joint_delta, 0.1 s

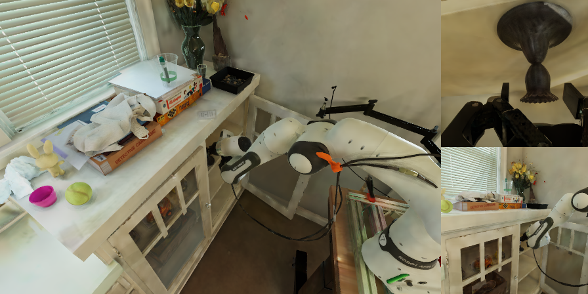R joints -28 84 -2 -64 -2 199 4, 754 -400 82, 67 -36 -65, 48 88 1, 64. Camera 427 396 932, 21 -69 -69, -96 -29 0

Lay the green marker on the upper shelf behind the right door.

R499496500497498499497499
